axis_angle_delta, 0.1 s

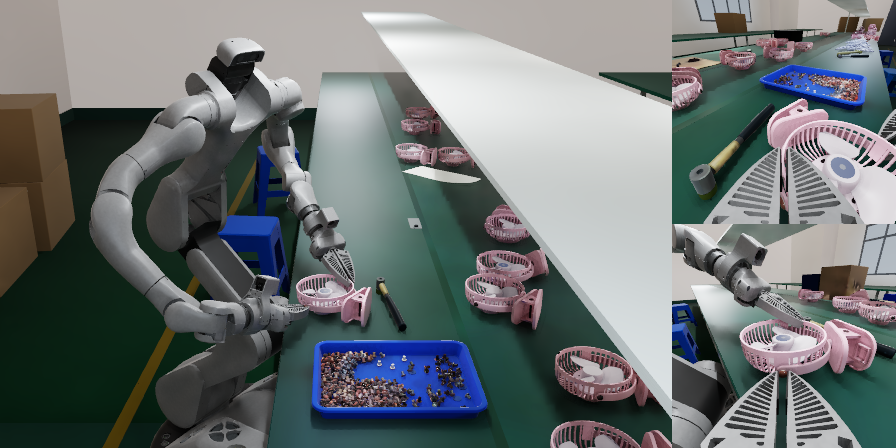R 290 -113 42, 2 95 -33, 100 -2 0, 10. L 326 54 69, 78 -38 -49, -44 -90 0, 6. Base. Camera 1232 -1355 847, -53 78 -34, 83 56 0

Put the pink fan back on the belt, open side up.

right position: 0.0 0.5 0.0; rotation: 0.09 -0.79 0.61 0.3; gripper: 0.6
left position: 0.0 0.0 0.0; rotation: 0.23 0.83 -0.51 0.1; gripper: 0.0
base: 0.0 0.0 0.0
